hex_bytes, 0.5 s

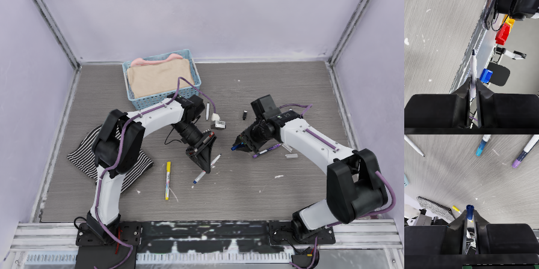R 107 845 433, -32 90 29, 60 43 -67, 12. L 2 835 345, 65 51 -57, 39 -86 -33, 9. Camera 949, -2 87 49, 100 2 0

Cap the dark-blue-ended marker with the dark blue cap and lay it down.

75780F7F68037FE7F0FFF800800800800800800FFF
